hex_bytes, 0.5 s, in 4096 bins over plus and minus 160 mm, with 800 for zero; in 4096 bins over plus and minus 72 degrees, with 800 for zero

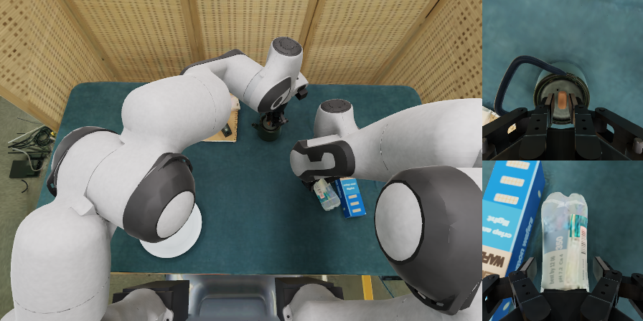R 264 834 240, 13 94 -31, -92 -1 -40, 70. L 101 784 453, -1 100 -1, 52 0 -86, 20. Camera 871, 0 93 36, 100 0 0

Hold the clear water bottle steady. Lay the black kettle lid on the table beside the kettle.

807813814803805802D2A80080581A80280A802FFF
